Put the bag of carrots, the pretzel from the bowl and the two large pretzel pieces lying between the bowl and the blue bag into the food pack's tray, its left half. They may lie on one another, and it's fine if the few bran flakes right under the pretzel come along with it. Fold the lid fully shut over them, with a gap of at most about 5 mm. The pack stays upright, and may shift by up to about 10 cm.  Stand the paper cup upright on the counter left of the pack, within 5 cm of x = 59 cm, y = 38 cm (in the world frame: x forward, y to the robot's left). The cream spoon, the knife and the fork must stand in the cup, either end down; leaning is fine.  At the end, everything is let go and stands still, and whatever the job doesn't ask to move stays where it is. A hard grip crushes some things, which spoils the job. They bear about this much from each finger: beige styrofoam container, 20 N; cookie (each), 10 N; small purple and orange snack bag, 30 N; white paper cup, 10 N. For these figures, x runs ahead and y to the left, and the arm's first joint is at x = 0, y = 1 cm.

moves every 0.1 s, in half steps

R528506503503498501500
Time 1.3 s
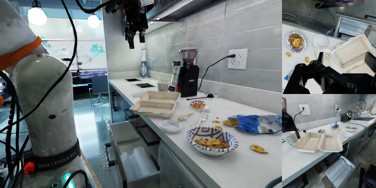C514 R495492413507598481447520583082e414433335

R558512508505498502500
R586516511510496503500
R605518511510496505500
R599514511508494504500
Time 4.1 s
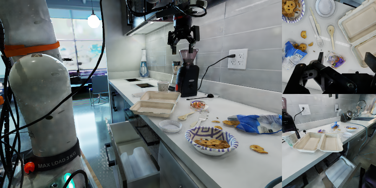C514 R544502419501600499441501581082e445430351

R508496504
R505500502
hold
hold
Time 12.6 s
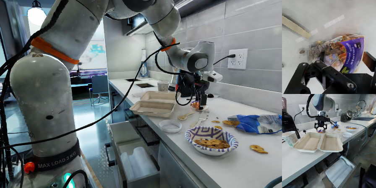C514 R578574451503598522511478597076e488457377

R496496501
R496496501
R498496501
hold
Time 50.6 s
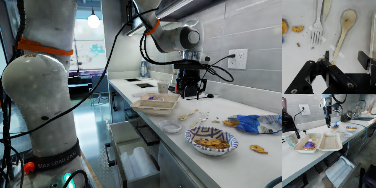C514 R558555425499600496412501548060e471439363

R528500433508512499500
R531498430508512499500
R529498437506510498500
R532498432506510498500
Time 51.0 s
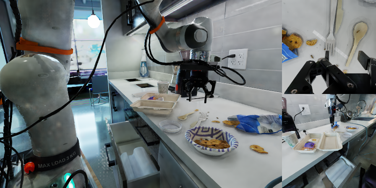C514 R562555413499600497415501553060e470438360

R532498432506510498500
R529498442506510498500
R533498436508510497500
R534498431508512497500
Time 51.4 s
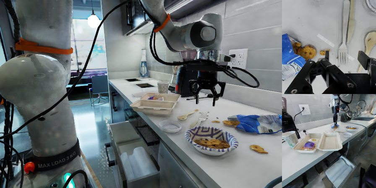C514 R566555402499600497419501558060e470438357

R532498438506510498500
R534500433506510498500
R536500433506510498500
R532500440506510498500
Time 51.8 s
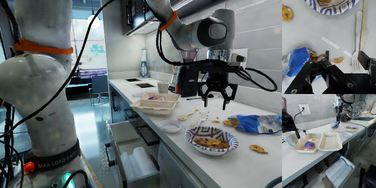C514 R571555390499600497422501563060e470437355

R535500435506510498500
R538500432506512498500
R537498441506510498500
R539498436505510496500
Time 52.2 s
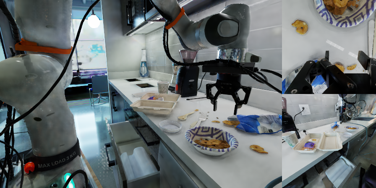C514 R574555378498600497426501567060e471437352

R545498434505510496500
R544498443505510496500
R548498437506510498500
R551500434506512498500
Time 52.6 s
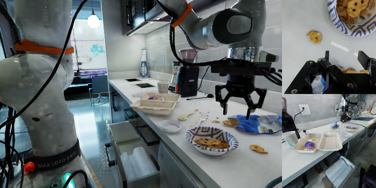C514 R577554366499600497430501572060e472438350

R551502440506510498500
R553518438506512498500
R554530441506512498500
R553536450504510499500
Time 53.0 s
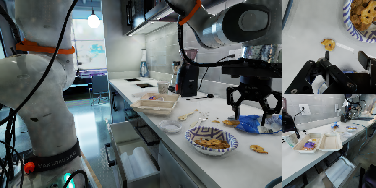C514 R580555355499600498435501576060e473438348

R550548466504506499500
R545554483
R542554494
R540550499
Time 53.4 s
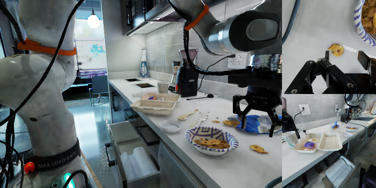C514 R582561351499600498437501577060e477440347

R538540500
R534532501
R533528504
R531528504
